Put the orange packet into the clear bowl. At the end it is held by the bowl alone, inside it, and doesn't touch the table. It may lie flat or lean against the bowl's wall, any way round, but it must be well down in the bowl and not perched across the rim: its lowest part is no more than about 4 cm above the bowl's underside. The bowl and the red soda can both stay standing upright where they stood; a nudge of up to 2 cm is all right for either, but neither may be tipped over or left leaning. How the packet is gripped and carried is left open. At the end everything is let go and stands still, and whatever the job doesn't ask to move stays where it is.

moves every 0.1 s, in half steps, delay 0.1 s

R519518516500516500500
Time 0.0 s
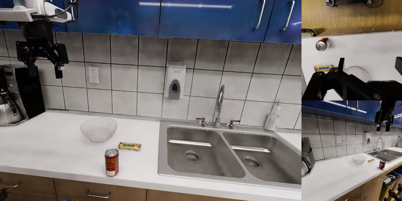C518 R419528366500600500401500513088e412444248

R537534533500532500500
R566558558500546500500
R585578577500552500500
R600592589500554500500
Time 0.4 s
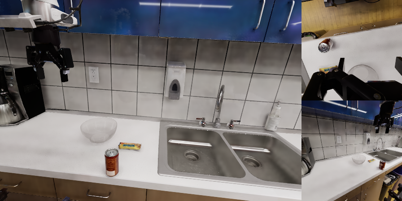C518 R422531369500600500403500523088e411443251

R604596596497556499500
R607596601497556499500
R607596605497556499500
R606598606497556499500
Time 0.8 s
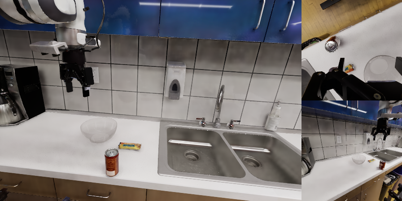C518 R436545380499600501412499548088e413440268

R604600607497558499500
R603602606497558499500
R600604605498558501500
R597608604500558500500
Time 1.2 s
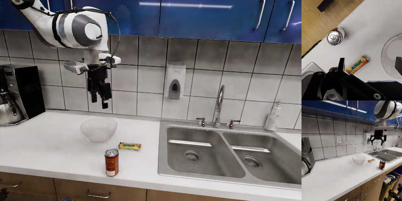C518 R453561394500600500431500572088e419442293

R596612605501558502500
R594616602501556502500
R592620599501556502500
R587628595501558502500
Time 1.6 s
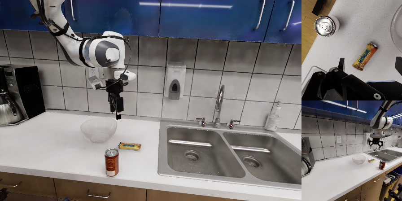C518 R466577406500600500453500588088e425450313

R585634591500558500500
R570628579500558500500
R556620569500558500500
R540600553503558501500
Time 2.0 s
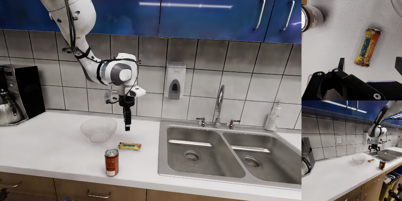C518 R476596415500600499479501598088e431462329

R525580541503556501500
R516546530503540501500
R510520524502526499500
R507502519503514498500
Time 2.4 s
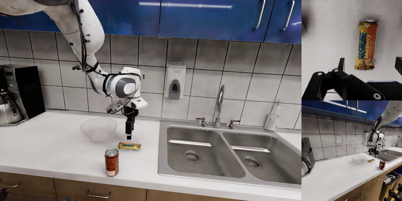C518 R480608419499600499502501600088e433472337

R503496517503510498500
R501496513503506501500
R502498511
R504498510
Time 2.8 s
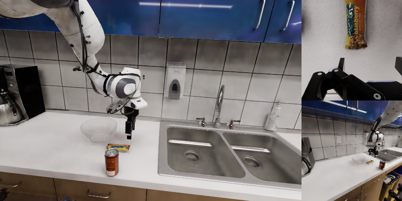C518 R480608420500600500506500600088e433472338

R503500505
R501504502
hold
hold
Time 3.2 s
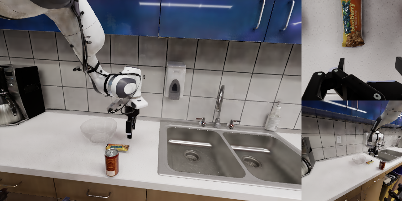C518 R481608421500600500507500600088e433473338

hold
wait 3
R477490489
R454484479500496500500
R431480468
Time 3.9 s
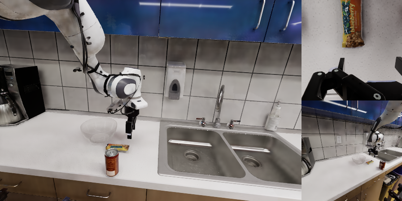C518 R480608421500600500507500600088e433473338

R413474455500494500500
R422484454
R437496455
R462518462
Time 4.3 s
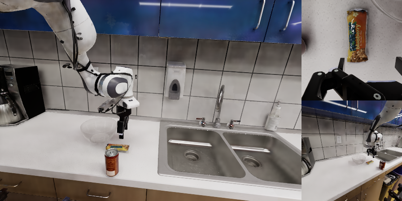C518 R469608419499600499505501600088e429470337

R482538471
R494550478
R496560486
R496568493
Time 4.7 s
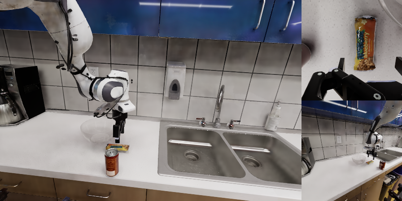C518 R467613415500600499505501600088e427470338

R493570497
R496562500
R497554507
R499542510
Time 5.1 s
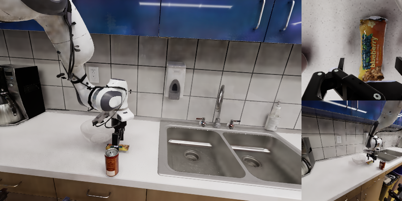C518 R466622413501600498506502600088e428475341

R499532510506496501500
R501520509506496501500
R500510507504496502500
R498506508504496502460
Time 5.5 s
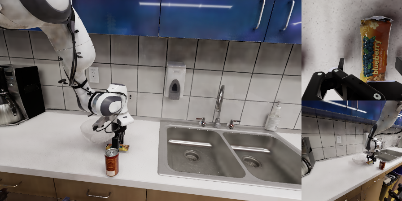C518 R466627414501600498506502600088e428478343

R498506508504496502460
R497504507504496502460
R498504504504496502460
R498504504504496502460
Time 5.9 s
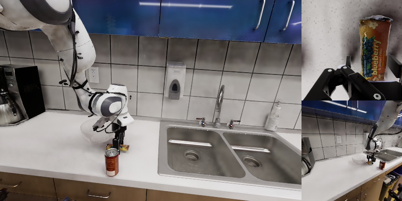C518 R466627414501600498505501600063e429479344

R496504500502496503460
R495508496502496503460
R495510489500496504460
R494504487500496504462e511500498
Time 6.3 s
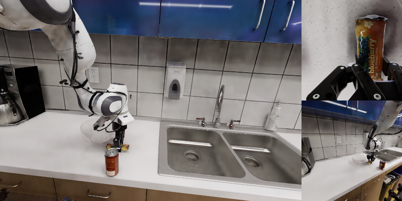C518 R467627416502600500505500600038e429479344

R494504487500496504462
R494504487499496503462
R494504487
R502490480
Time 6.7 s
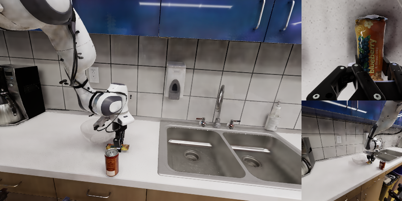C518 R467627416501600500505500600038e429479344

R508476471
R518454461
R524432452
R527404445
R524384440
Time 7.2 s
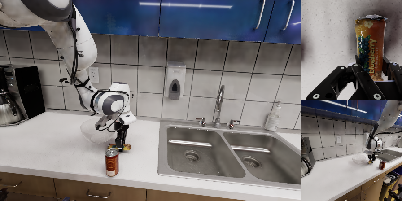C518 R470624414502600500506500600038e430476341

R513360440498496504490
R503346444498494504490
R464348480498494504490
R427360512497494502490
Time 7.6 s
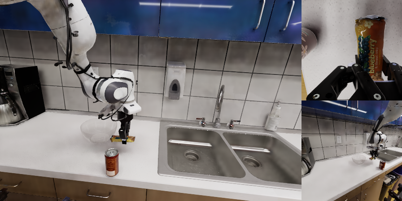C518 R475610410501600501507499600038e429467334

R388400548496494500490
R368440572494496499490
R365480586494498499490
R372506593493498497490
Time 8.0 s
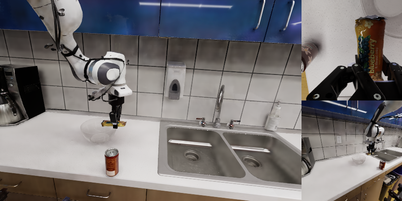C518 R459592419498600503504498600038e423460328

R395520589495500496490
R414528581494500494490
R437526565494500494490
R453520553495500496490
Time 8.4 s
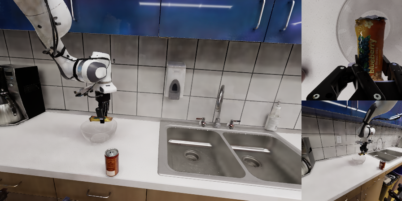C518 R440594432498600502504498600038e417464334

R475510532495500496490
R493502516495500496490
R503496505495500496490
R506494499495500496490
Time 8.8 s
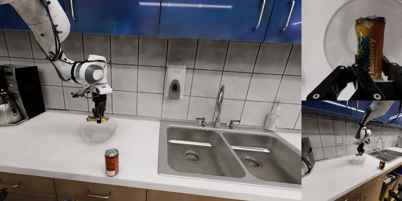C518 R435597437499600502504498600038e415468338

R505492497495500496490
R505494497
R503496498
hold
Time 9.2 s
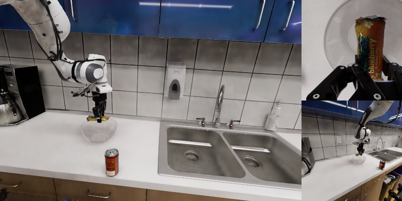C518 R436597437500600501504499600038e415468338

hold
hold
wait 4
R497522507
R497542514
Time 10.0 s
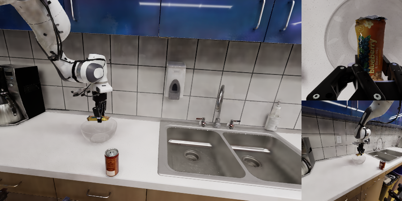C518 R436597437500600500504500600038e415469338

R499570517
R499592522
R500604523
R501608525
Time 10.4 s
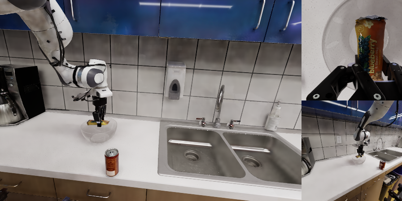C518 R435605437500600498504502600038e415473342

R501598525506500501490
R501586525506502501490
R501568525508502502490
R500554526508502502490
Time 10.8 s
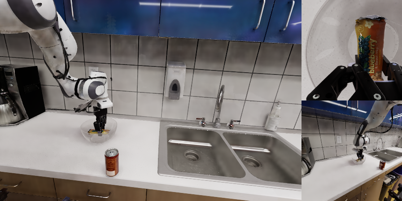C518 R436619437501600496503504600038e416482347

R498538523508502502490
R498526520508502502490
R497516518508502502490
R497510518508502502490
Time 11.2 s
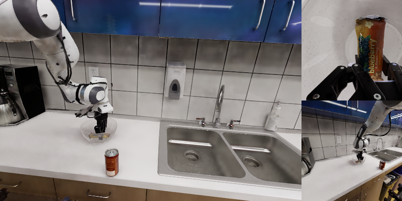C518 R436624438501600497503503600038e416486349

R498502515508502502525
R498498515507502503525
R498484515507502503525
R498470513507502503519
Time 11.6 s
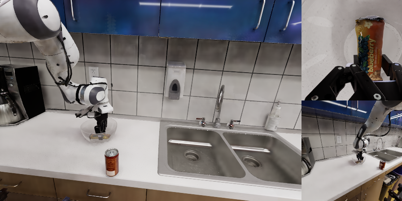C518 R436625439501600497503503600048e416486349

R496440509507502503511
R495414503505502504500
R496374498504502502512
R495348489501502502512
